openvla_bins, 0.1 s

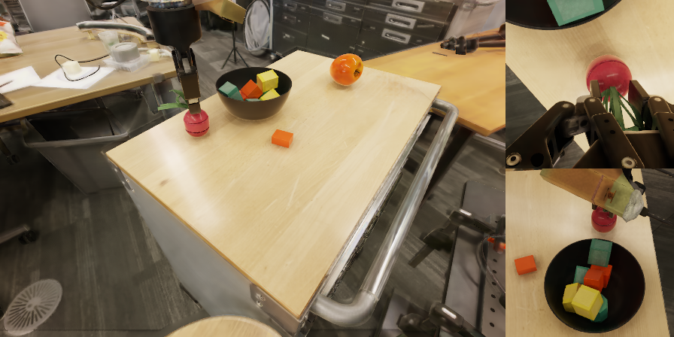R -116 -127 478, 3 71 70, 30 66 -69, 34. Camera 313, -2 -71 -70

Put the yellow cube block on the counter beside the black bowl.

128 128 128 128 128 128 173
